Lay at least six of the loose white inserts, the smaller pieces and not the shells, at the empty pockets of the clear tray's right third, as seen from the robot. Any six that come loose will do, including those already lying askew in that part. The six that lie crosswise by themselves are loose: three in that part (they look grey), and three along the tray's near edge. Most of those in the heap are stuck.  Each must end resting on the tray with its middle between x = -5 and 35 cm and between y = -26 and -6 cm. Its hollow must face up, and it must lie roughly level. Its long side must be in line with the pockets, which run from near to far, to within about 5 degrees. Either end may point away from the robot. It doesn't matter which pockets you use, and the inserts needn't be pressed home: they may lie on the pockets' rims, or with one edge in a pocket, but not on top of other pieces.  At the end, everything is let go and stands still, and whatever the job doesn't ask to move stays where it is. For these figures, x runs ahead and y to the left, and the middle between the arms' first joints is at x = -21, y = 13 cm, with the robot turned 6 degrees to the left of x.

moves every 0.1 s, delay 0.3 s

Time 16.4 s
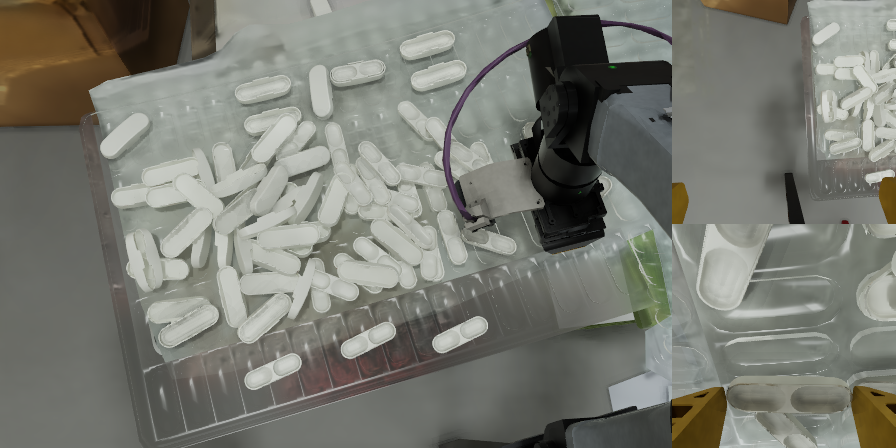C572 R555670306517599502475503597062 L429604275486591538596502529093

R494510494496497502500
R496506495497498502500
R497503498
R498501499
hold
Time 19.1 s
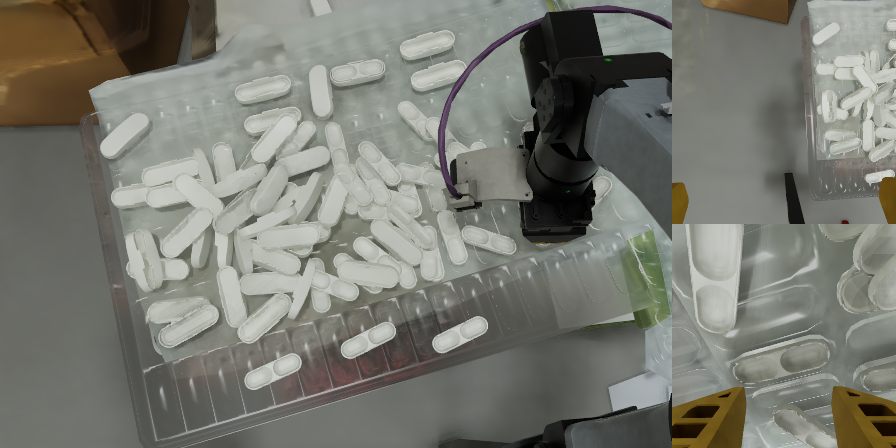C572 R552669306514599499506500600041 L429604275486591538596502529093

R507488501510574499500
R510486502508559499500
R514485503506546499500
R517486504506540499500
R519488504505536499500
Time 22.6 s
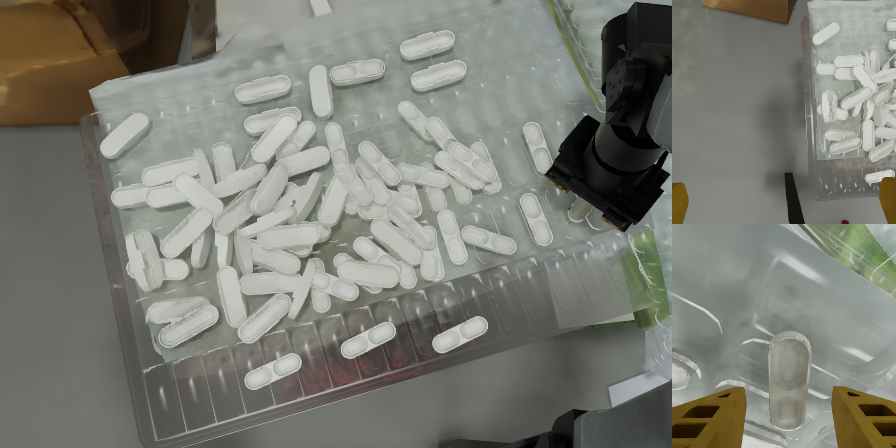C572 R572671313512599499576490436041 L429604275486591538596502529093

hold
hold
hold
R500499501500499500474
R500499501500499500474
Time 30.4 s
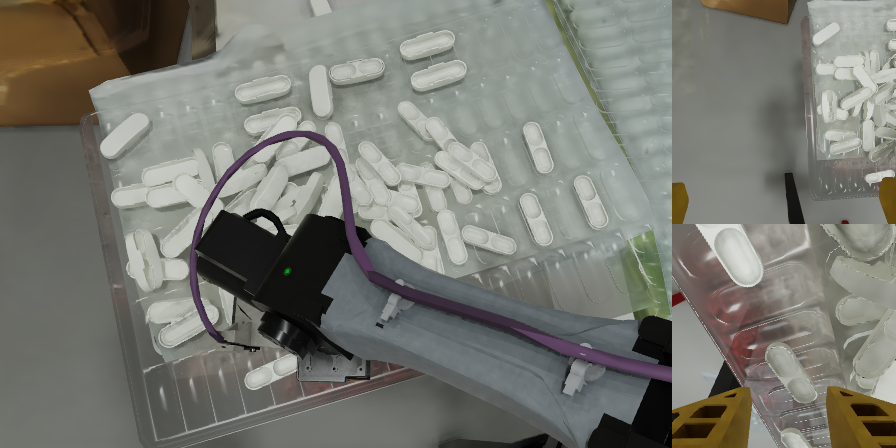C572 R497668271509600498498502600035 L429604275486591538596502529093

R468506489500483505500
R473504491499486505500
R478504494499487505500
R481504496499487505500
R483506496499486505500
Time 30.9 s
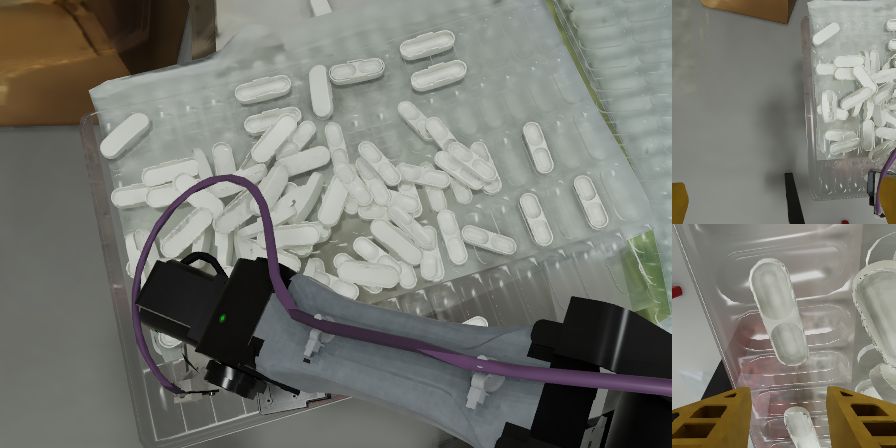C572 R487672265508600499478503598035 L429604275486591538596502529093

R485506495499486504500
R487505495499488504500
R491507494499490502500
R493508494499491502500
R496509494499493501500
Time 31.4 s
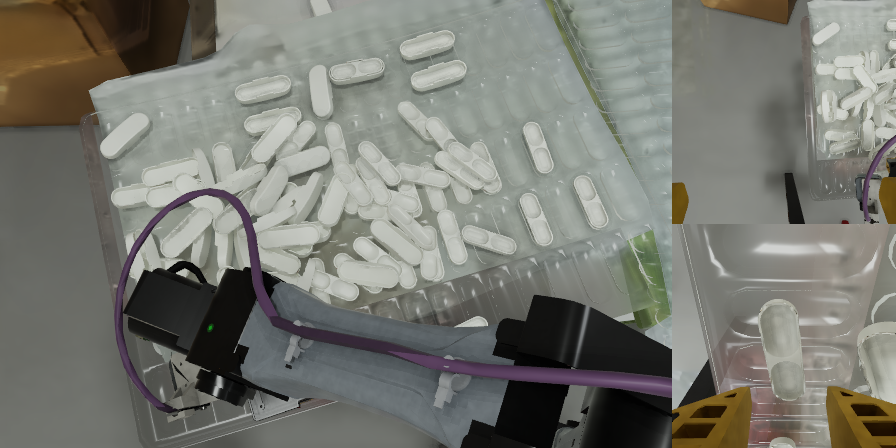C572 R484675264504600500465502594035 L429604275486591538596502529093

R497507494498495501500
R497504494498496501500
R497502494498497501500
R498502494
R498502494
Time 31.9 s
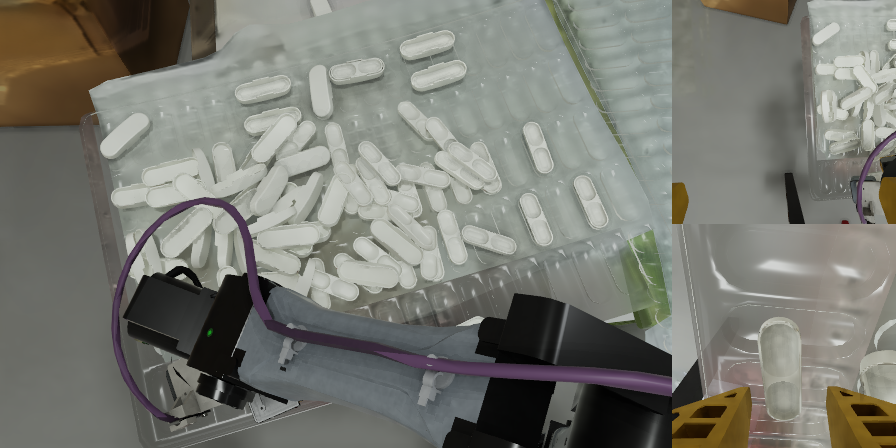C572 R482677264502600500458501591035 L429604275486591538596502529093

R498502494
R499501495
R499501496
R500501498
hold
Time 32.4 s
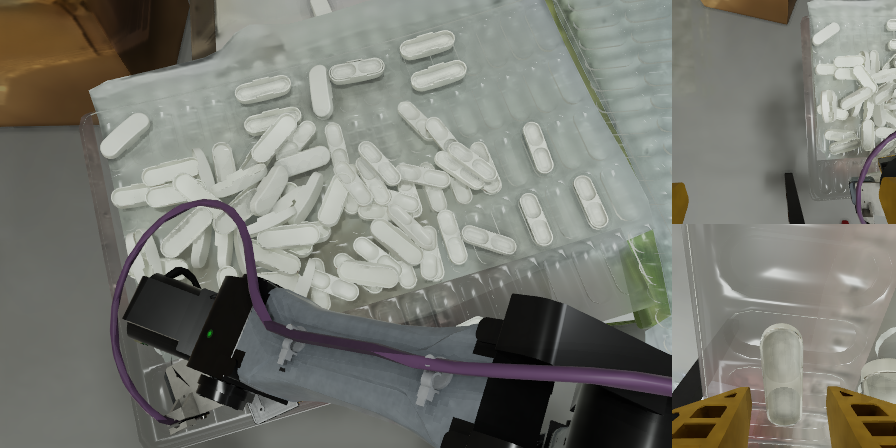C572 R482677263502600500457501590035 L429604275486591538596502529093

hold
hold
hold
R500500500501500499479
R500500500501500499479
R500499500501500500488
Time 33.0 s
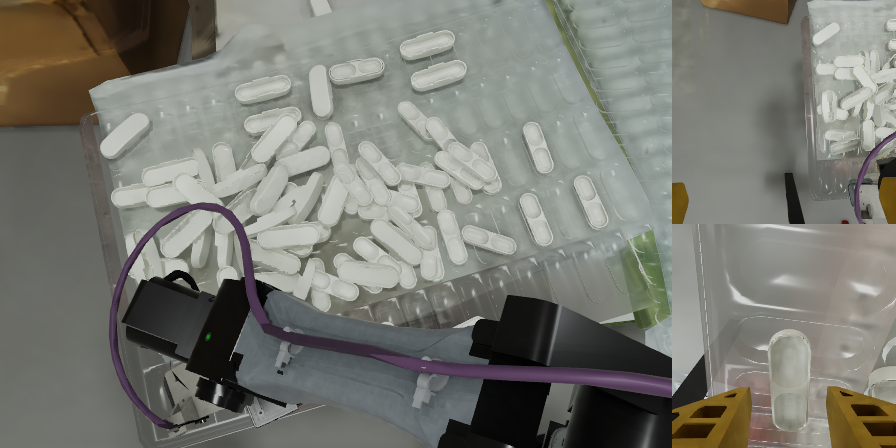C572 R482677263502600499456502590035 L429604275486591538596502529093

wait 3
R500490501500504499507
R500482501500507499500
R508474503500515499500
R515467505501523498500
R526467509501528498500
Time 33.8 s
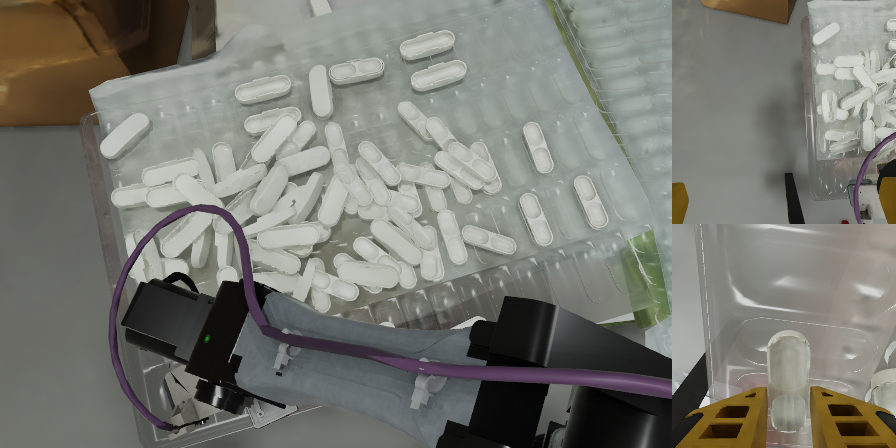C572 R482677262502600499456502590018 L429604275486591538596502529093

R533467512501531498500
R543474516502533497500
R552481514501533495500
R557486512500532494500
R555486513501530495500
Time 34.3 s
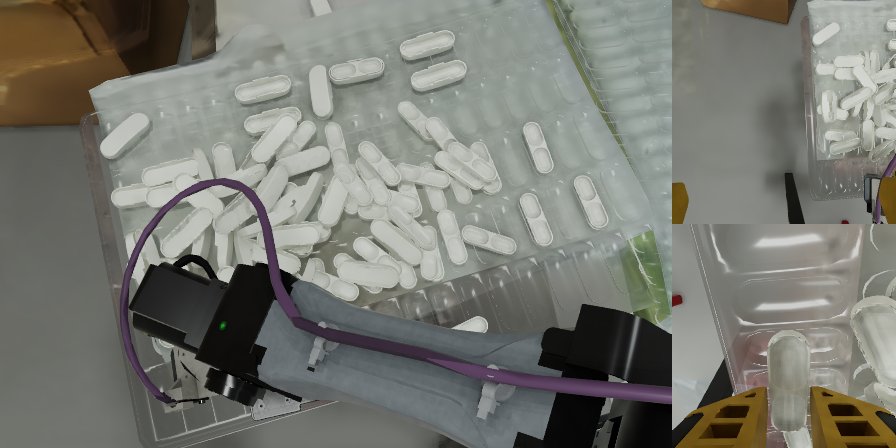C572 R486670265501600498479502598018 L429604275486591538596502529093

R543488510501523496500
R543488510502522496500
R545490510502522496500
R544490509502521496500
R546491510502521496500
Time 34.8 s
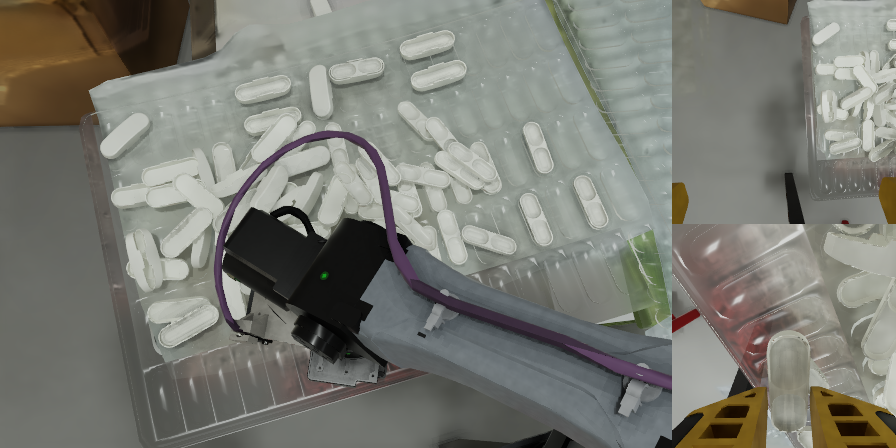C572 R502667271503600497514503599018 L429604275486591538596502529093

R547492510502521496500
R545493508501520495500
R546493508501520495500
R547494507502521495500
R543495505501519495500
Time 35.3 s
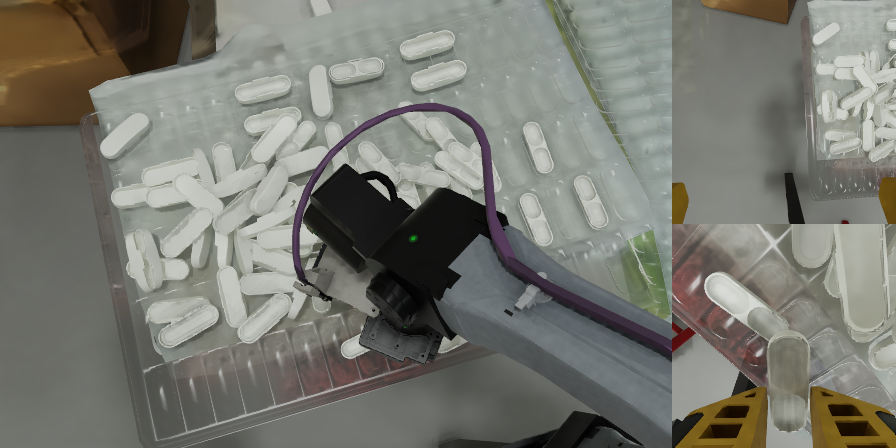C572 R516665277504600497539501592018 L429604275486591538596502529093

R544495505502519495500
R545496506502521495500
R538496504501517496500
R537496504502518496500
R535497504502519496500
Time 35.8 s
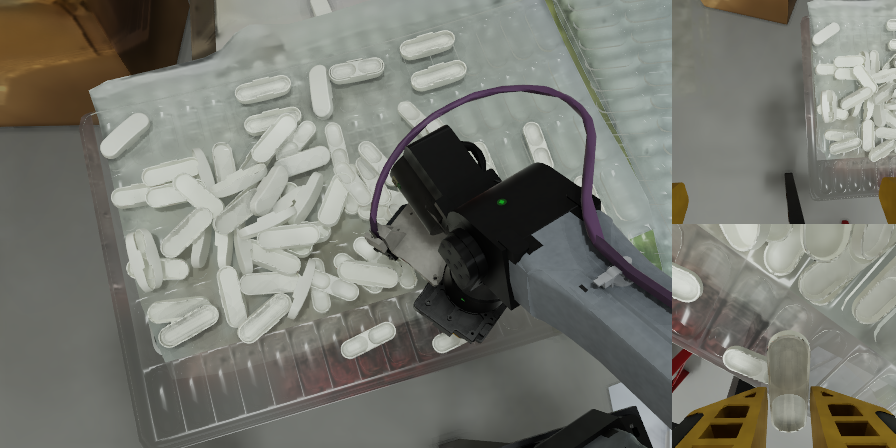C572 R531665282506600497562499579018 L429604275486591538596502529093

R530497502502516496500
R528500503503516496500
R524502504504517496500
R524504505504519497500
R519505507505519496500
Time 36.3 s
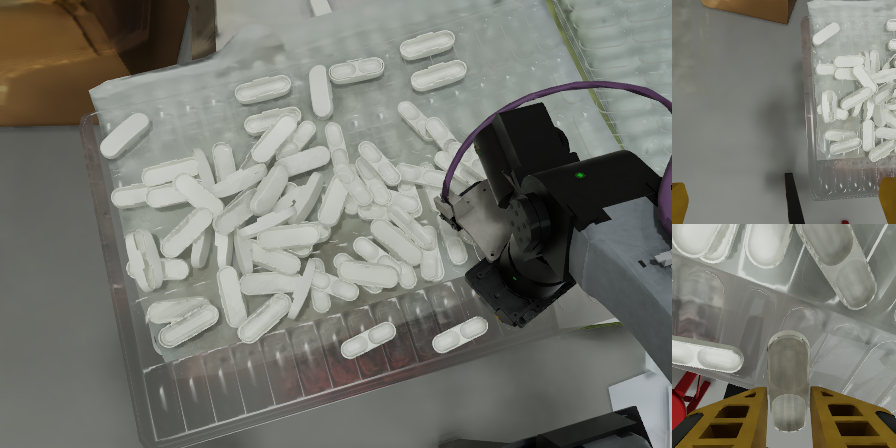C572 R543666286508600496578497562018 L429604275486591538596502529093

R514507507505518497500
R511508506505516496500
R511509505504516497500
R509506506504514497500
R509506506504512497500
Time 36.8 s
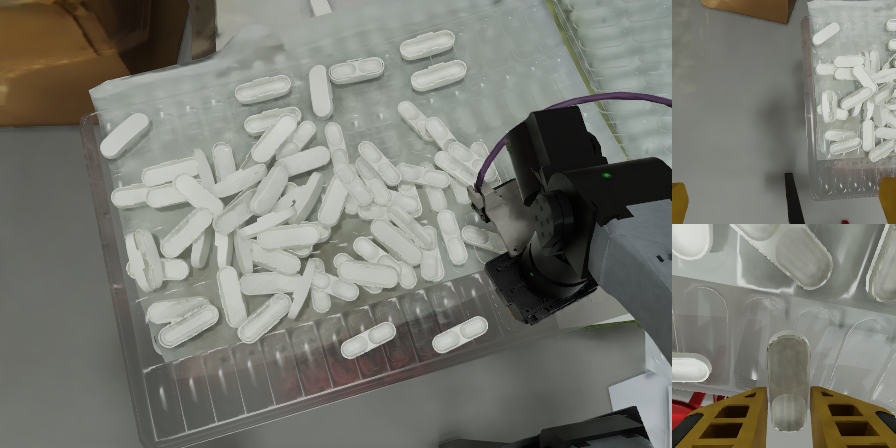C572 R549669286509600496588494547018 L429604275486591538596502529093

R508507505504510497500
R508507504503509497500
R507504504503507497500
R507501504503506497500
R507499504503505497500
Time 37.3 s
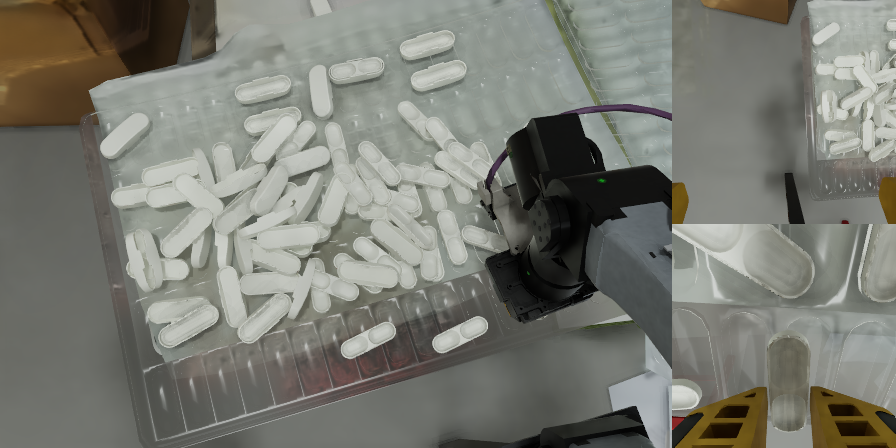C572 R550672287509600496593493537018 L429604275486591538596502529093

R507499503502504497500
R507499503502504497500
R507499503502504497500
R506499502502503498500
R505499501
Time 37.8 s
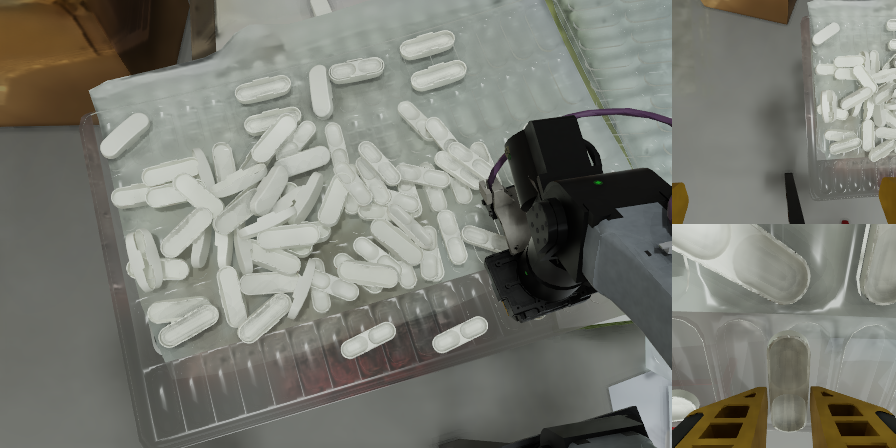C572 R550673288510599497594492534018 L429604275486591538596502529093

R503499501
hold
hold
hold
hold
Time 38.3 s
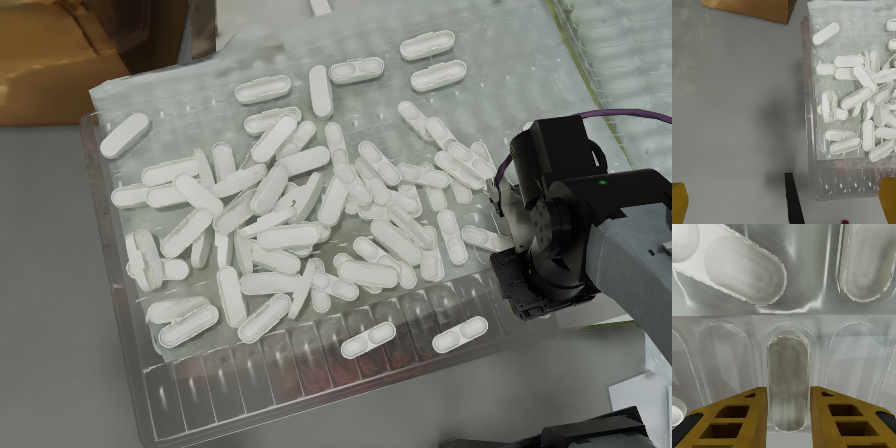C572 R552673288512599498594490532018 L429604275486591538596502529093

R499498500500500500514
R499498500500500500514
R499490500500497500509
R499482500499493501500
R495477499498486501510
R491474496496479501509
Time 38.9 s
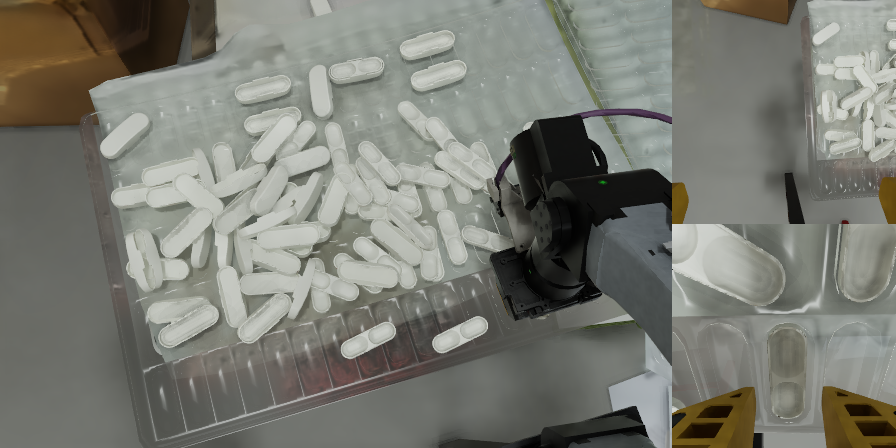C572 R552673288512599498594489531031 L429604275486591538596502529093

R485479491494474501505
R480484488492470501500
R476489486492469501500
R474491486493470502500
R472492486493470502500
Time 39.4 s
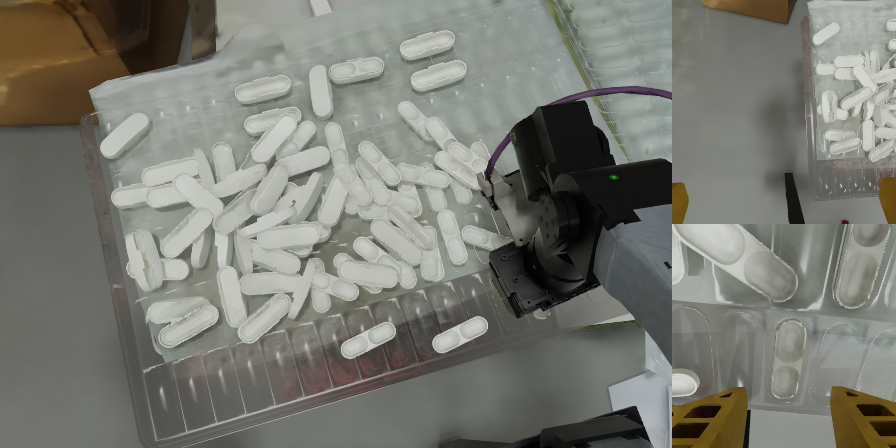C572 R549666289512599501588489546040 L429604275486591538596502529093

R470493487494471502500
R468493487494471502500
R467495487493471503500
R466497486493472503500
R465499485492472502500
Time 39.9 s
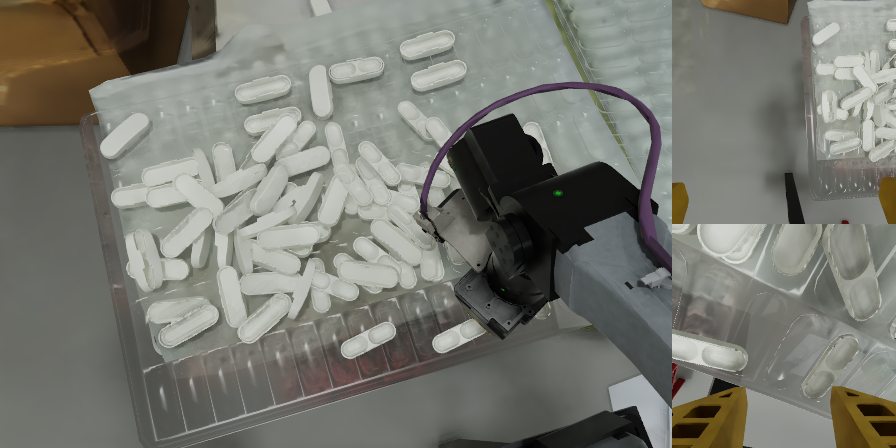C572 R539665285512599501566491574040 L429604275486591538596502529093

R465502484492472501500
R465503485492472501500
R465504487492472502500
R464504489493472503500
R464505490494471503500
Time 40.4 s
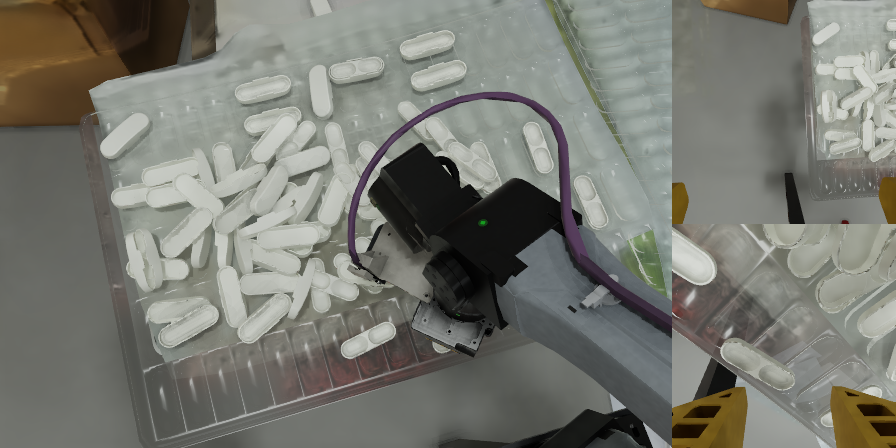C572 R527665280511599502537494593040 L429604275486591538596502529093

R463506491495471504500
R465506492495471504500
R466506493495471505500
R468509494495470505500
R471512494495471504500
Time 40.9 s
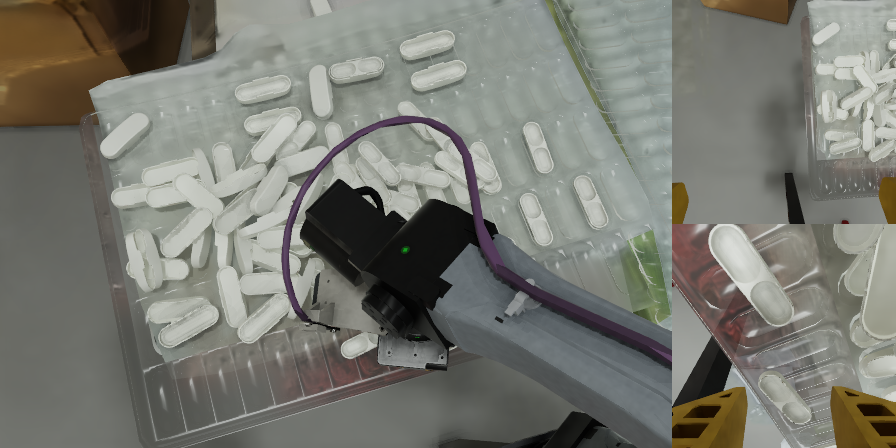C572 R517668275512599501504499600040 L429604275486591538596502529093

R477511495496477504500
R481511496496480504500
R485511496496482504500
R488513494495483502500
R490514492495483501500
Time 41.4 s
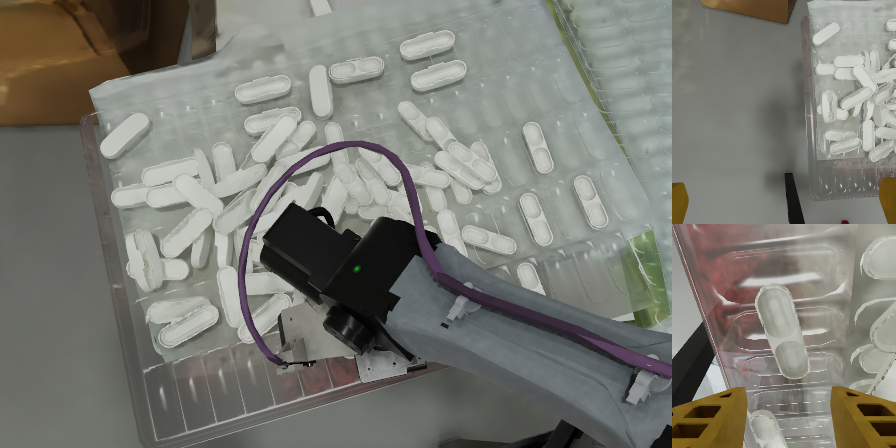C572 R510671273510600501475501597040 L429604275486591538596502529093

R493514491495486501500
R495514490495488501500
R496515490495490501500
R496514491494491500500
R496512491494492500500
